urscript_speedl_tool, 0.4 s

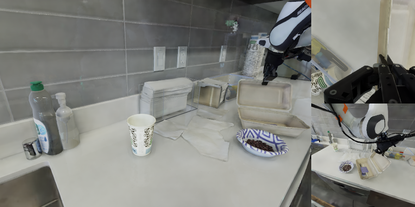R 533 180 777, 12 92 36, -27 38 -88, 4. Camera 345, 1 36 93, 100 -2 0

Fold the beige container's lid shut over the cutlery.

speedl(in_tool([0.001, -0.002, 0.000, -0.01, 0.00, 0.00]), a=5)
rq_move(255)
